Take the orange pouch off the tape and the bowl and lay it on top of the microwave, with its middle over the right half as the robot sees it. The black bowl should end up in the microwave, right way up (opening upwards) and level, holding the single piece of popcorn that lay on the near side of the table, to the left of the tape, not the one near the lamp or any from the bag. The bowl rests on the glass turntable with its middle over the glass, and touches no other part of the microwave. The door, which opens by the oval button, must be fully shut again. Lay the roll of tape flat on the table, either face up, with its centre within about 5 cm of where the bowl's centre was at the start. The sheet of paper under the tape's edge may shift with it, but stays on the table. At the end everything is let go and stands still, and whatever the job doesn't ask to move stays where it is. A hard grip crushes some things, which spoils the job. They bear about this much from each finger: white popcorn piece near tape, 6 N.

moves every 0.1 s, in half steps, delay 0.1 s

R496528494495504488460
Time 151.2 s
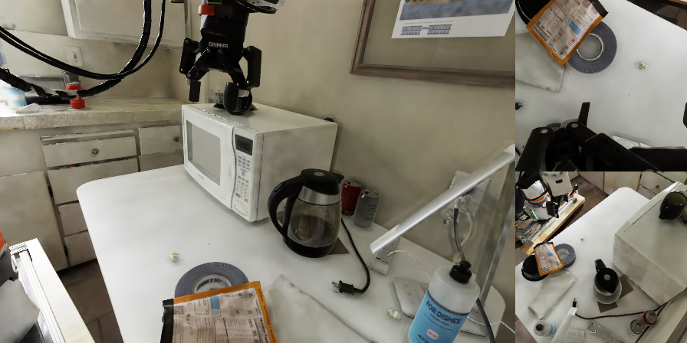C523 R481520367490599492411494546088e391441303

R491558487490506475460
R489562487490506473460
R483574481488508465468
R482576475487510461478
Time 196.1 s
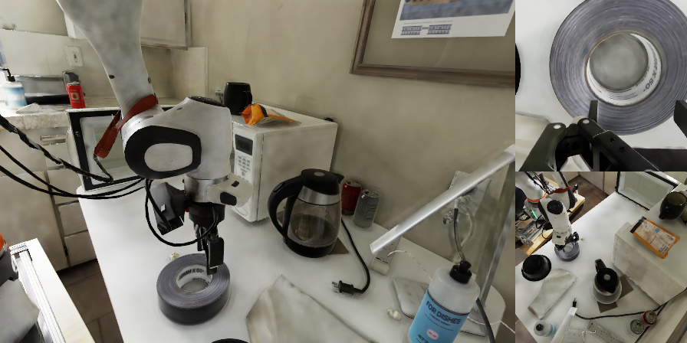C523 R479603361499600500455500590074e423443331

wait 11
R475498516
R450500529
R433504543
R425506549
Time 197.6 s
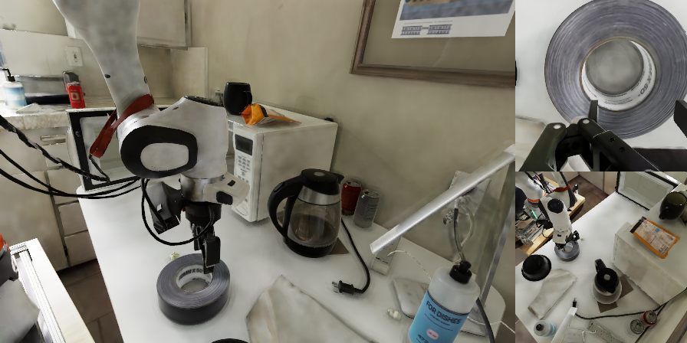C523 R476603362499600500454500589074e422443331

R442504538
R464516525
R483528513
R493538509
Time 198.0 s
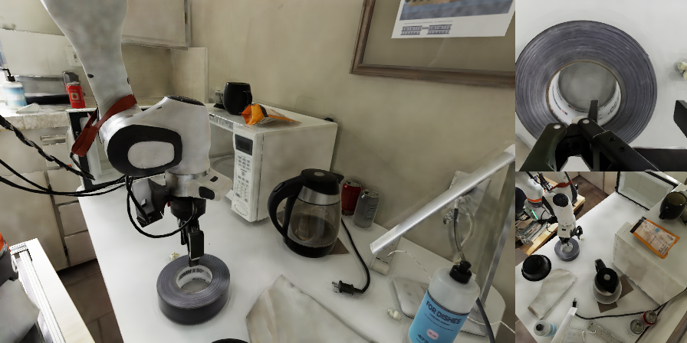C523 R468604367499600500454499589074e420443332

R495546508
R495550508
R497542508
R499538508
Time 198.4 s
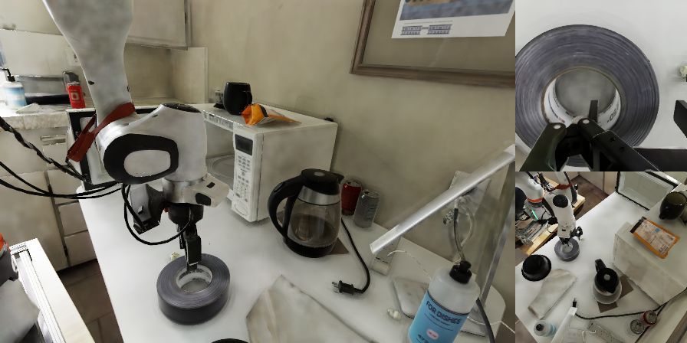C523 R467607367500600501455499589074e424444334

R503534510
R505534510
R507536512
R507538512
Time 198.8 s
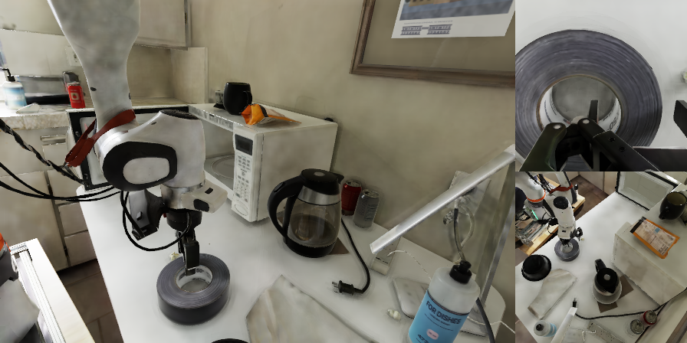C523 R466610367500600501455499589074e427446336

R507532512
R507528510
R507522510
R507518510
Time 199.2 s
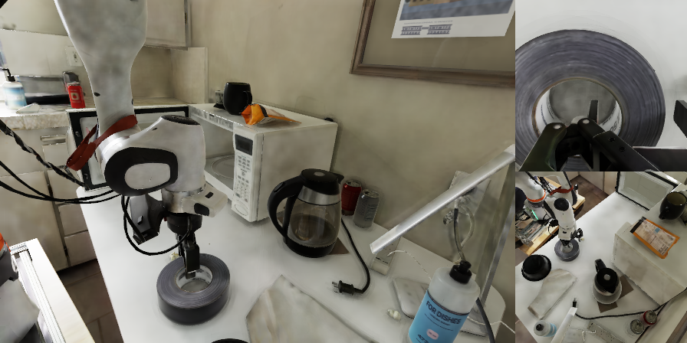C523 R466612367499600501455499589074e429447338

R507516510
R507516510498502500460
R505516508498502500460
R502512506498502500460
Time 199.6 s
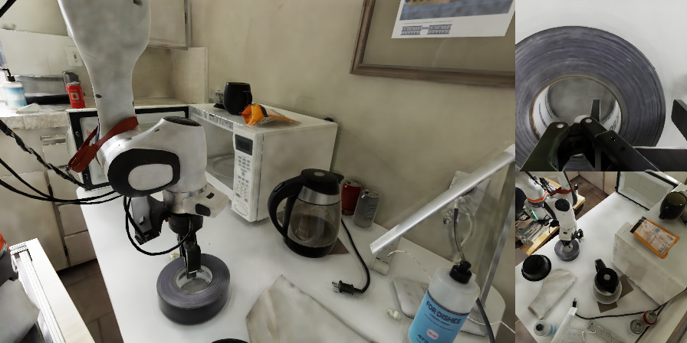C523 R467613368500600501455499589066e430448339

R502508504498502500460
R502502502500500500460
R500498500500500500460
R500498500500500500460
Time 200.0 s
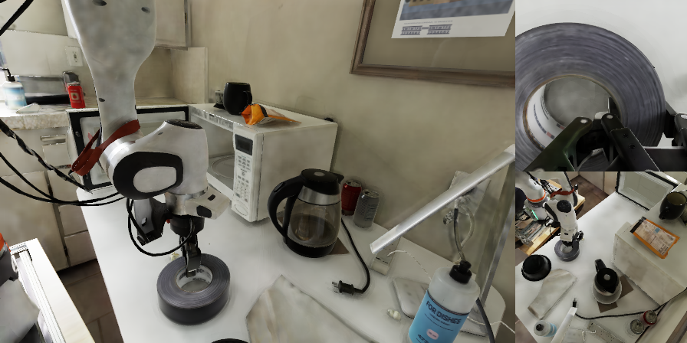C523 R467615368499600500456500590041e432449341

R500498500500500500460
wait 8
R500460500
R500420500
R500382498
R502346500
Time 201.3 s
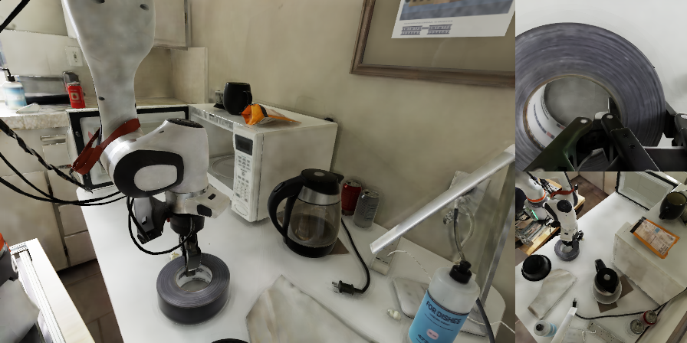C523 R467613368499600499455500589041e429447339

R503330492
R501330482
R509368451
R519408427
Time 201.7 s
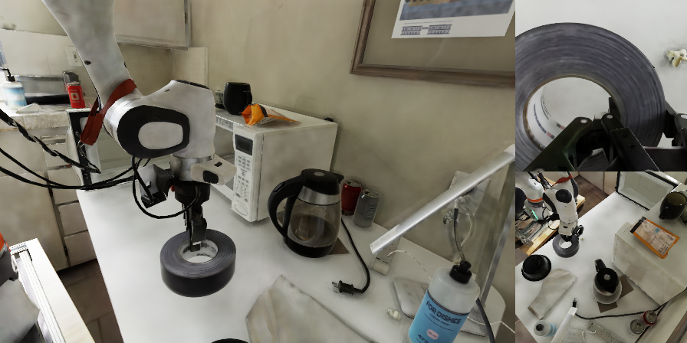C523 R470595369499600498456501590041e413441328

R524444412
R532466404
R536476405
R542478407
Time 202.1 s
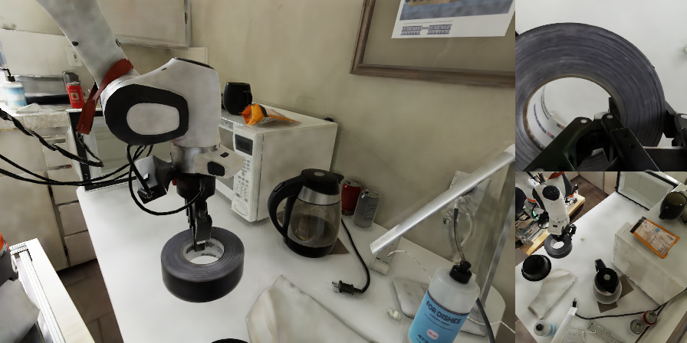C523 R474588360500600499458501591041e405439320

R531478428502494500490
R535480427502494498490
R541480427500494498490
R551480420500492498490
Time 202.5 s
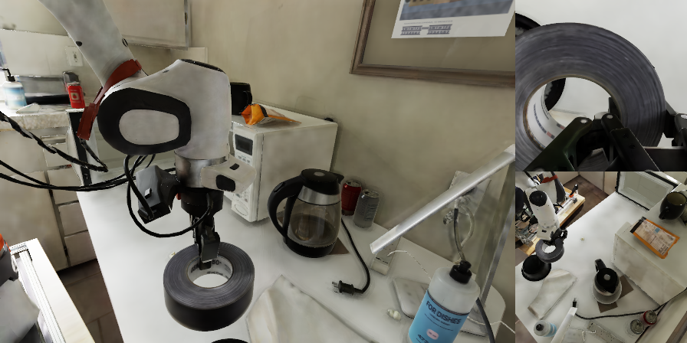C523 R479589348499600500458500591041e406439318

R546482435500494498490
R549484430500494500490
R553486428500494500490
R559486420500492500490
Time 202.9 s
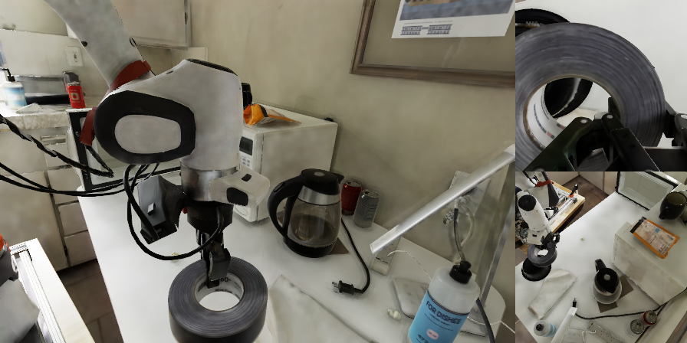C523 R485588338500600500458500591041e407439317

R550486432500492500490
R551486430500494500490
R551486428500494500490
R557486422502494500490
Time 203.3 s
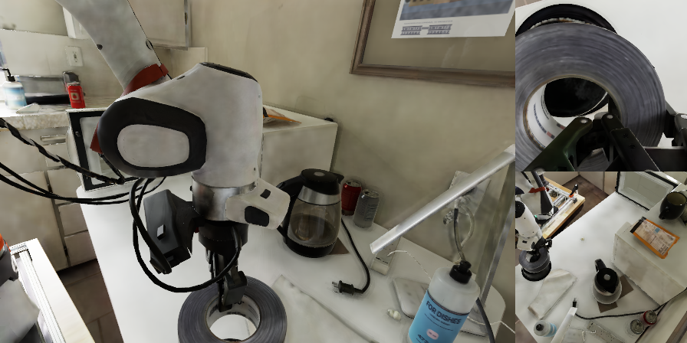C523 R492589327500600499458501591041e413440317

R548484437502494500490
R550484434502494500490
R552484434504494500490
R557484428504496500490
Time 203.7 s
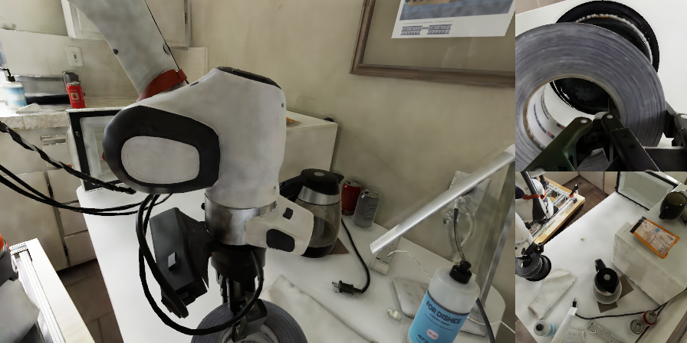C523 R497590317500600498457502590041e417441317

R548484443506496502490
R550484438506496502490
R552484438506496502490
R559484430506496500490
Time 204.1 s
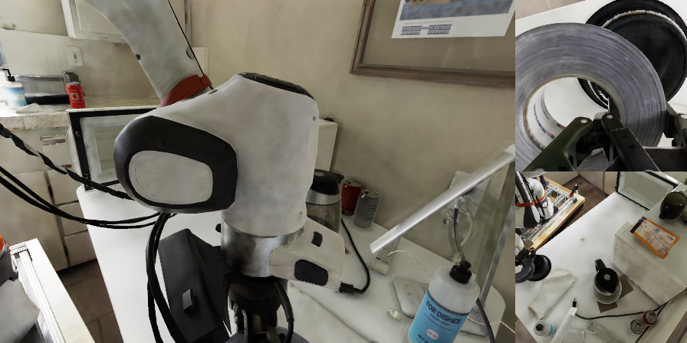C523 R504590305500600497457502590041e423442317

R550482442506496500490
R552484440506496500490
R554484438506496502490
R560484432508496499490
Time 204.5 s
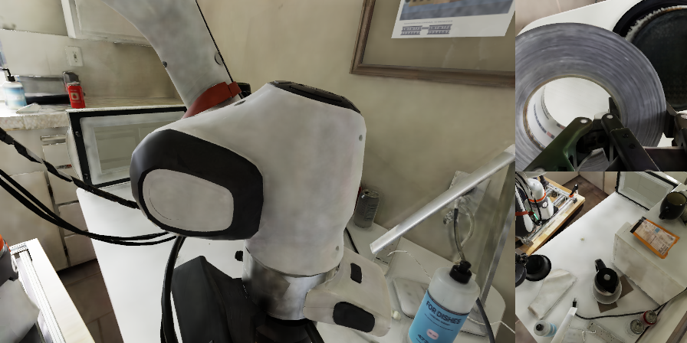C523 R511591295500600497457503590041e430445317

R550482446508496499490
R543500457508496499490
R538518467508496499490
R527540486508496499490
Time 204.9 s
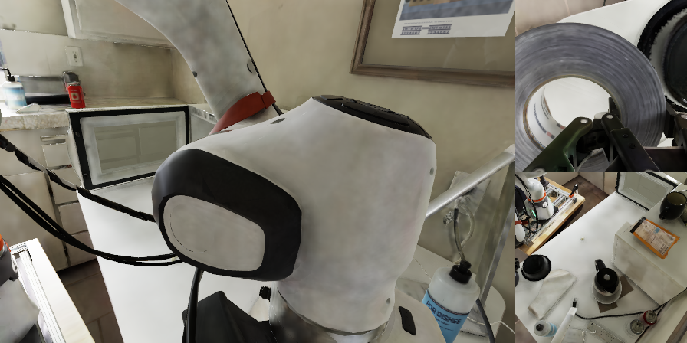C523 R516593286499600497457503590041e437448317

R520558499508496497490
R515564511508496495490
R513566519506496494490
R498542536506498494490
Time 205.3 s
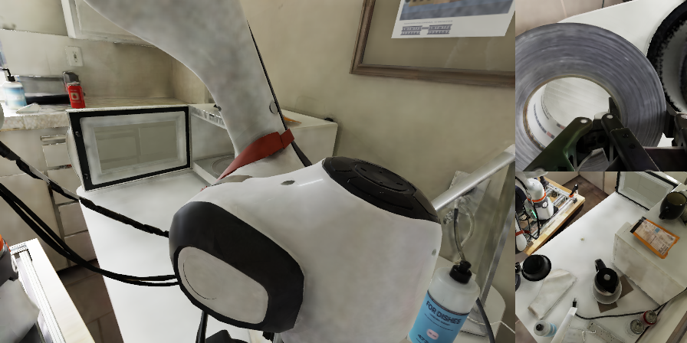C523 R516602284497600497457501590041e444452318

R487518551505498492490
R472492566507498491490
R459476579507500489490
R448468588507502491490e435456520
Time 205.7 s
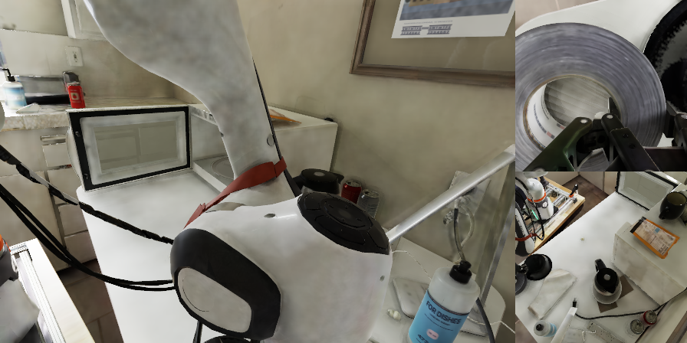C523 R512612290496600497455501589041e450456320

R440462596507502489490e425450521
R437458599507502491490
R434456595507502489490
R434456591507504491490
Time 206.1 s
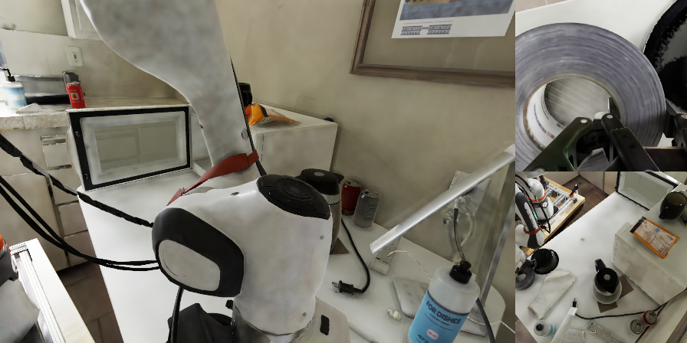C523 R505613301496600497454501589041e446454324

R432458587507504491490
R432460587507504491490
R432460587505504492490
R432462587505502492490
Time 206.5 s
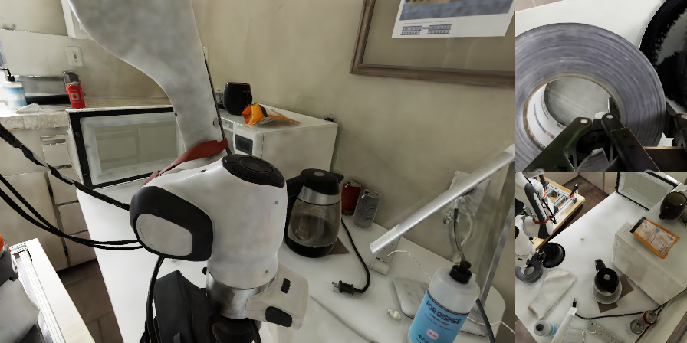C523 R496612313496600497455501589041e440450327

R432462589505502492490
R432464587507502491490
R435466583507502491490
R450466562508500493490
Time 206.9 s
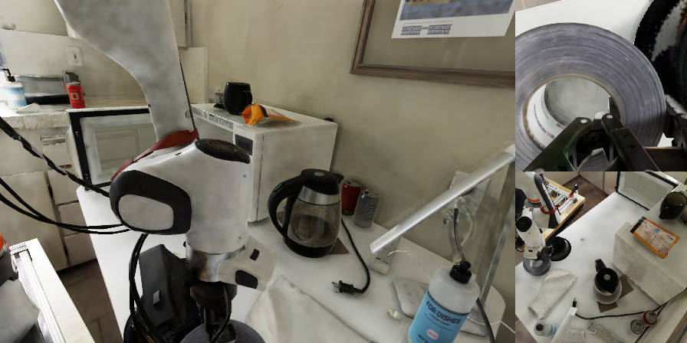C523 R486611325497600497455502589041e435448330

R469468540508500493490
R486468523508500493490
R504474502508502493490
R517478489508502493490
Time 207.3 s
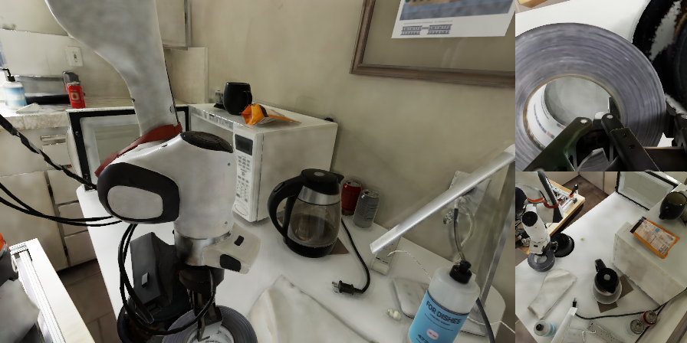C523 R482611330497600497455501589041e432446330

R515480489506502494490
R523484484506500494490
R525486484506498494490
R527490484506498496490
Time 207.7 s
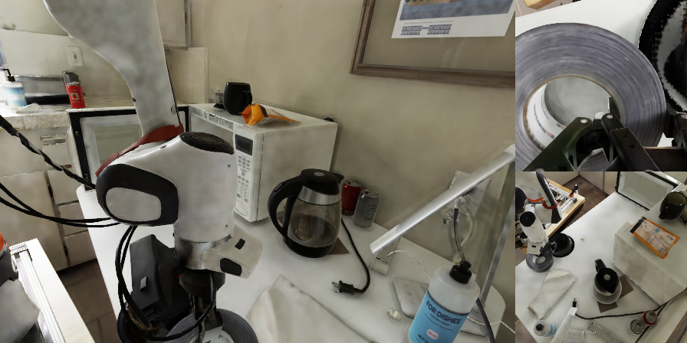C523 R483610327498600497456501590041e432446330

R523496488506498496490
R520502495506498496490
R514504501506498496490
R512506503504498496490
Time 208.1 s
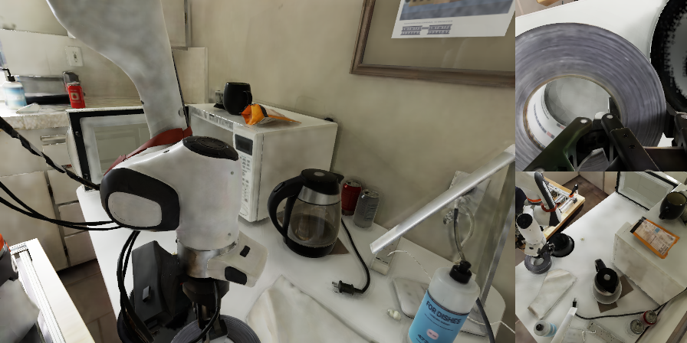C523 R485611325498600498457501590041e434447329

R512506503504498496490
R512504503504498496490
R512498503506498494490
R512492501506498494490
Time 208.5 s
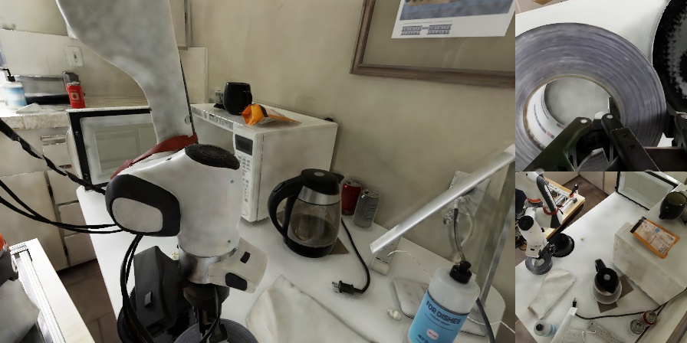C523 R485614325497600498457501590041e437449330

R510490501504498496490
R508490499504496496490
R508490501
R508490501
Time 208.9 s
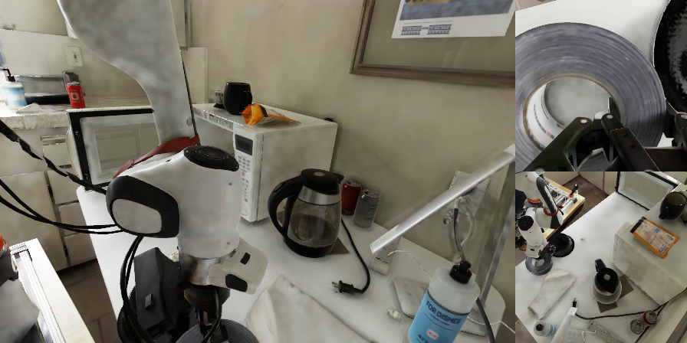C523 R485614326498600498456501590041e438449330

R508490501
R508490501
R506490502
R502490502
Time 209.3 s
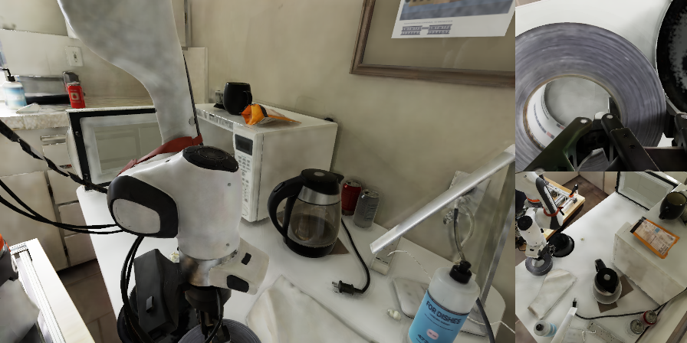C523 R486614325499600499455500589041e438449330

R500492502
R498492502
R498492502
R496494502500502500522
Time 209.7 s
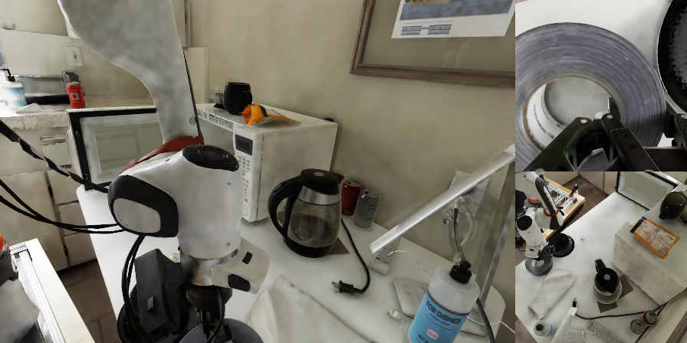C523 R487614325500600500455500589041e438449329

R494496500500502500522
R492498501500502502522
R488502499500502502514
R484508497
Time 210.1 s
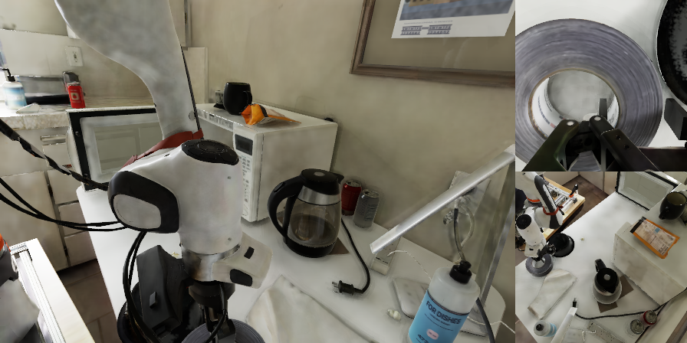C523 R488612326502600500455500589061e436448329

R486512495
R492510497
R498510498
R500508498
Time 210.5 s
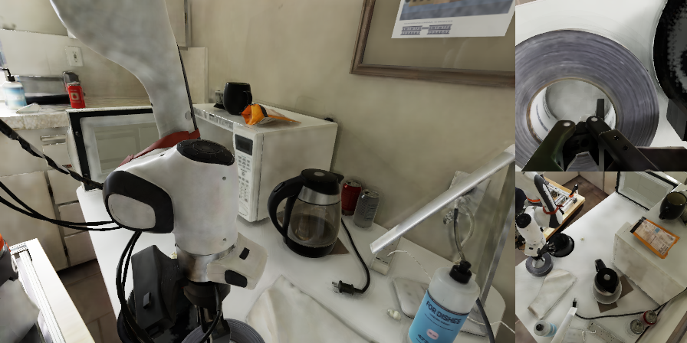C523 R486612326501600500455500589063e436448329

R502508500
R502508500
R502506500
R504504500
R506502502
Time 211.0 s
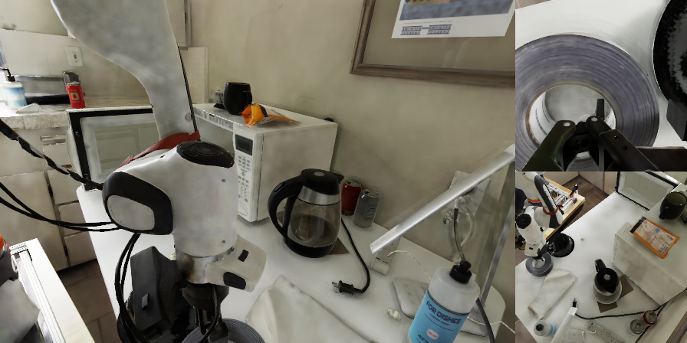C523 R485613325500600500456500590063e436448329

R506502502
R506502502
hold
hold
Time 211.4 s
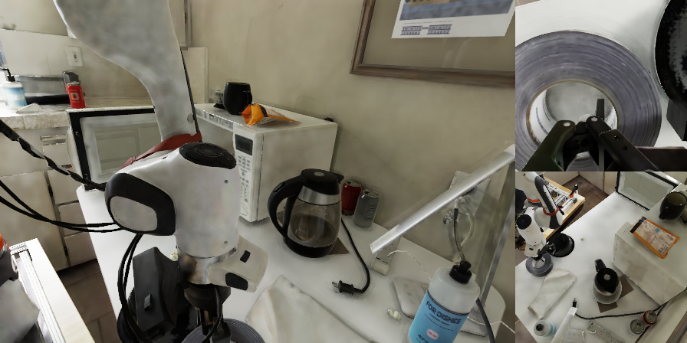C523 R486613325500600500456500590063e437449329

hold
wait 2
R498462502
R498426502
R489404513496496498500
